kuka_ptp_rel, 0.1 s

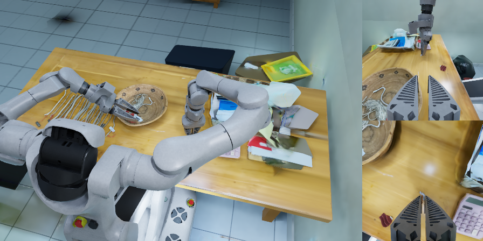R joints 30 -51 -122 -102 134 -52 -36, 454 -192 47, 5 7 -100, 42 -91 -4, 10. L joints 57 64 22 -114 -32 24 -62, 431 75 145, 7 -80 -60, -100 -9 0, 31. Camera -274 -334 1150, 58 15 -80, 25 -97 -1

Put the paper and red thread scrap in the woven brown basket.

R: PTP_REL {A1 -0.17, A2 -1.14, A3 0.90, A4 -1.68, A5 -5.43, A6 -0.82, A7 4.64}
R: GRIP(6.8)
L: PTP_REL {A1 0.08, A2 -0.01, A3 -0.04, A4 -0.01, A5 0.00, A6 0.01, A7 -0.01}
L: GRIP(32.7)
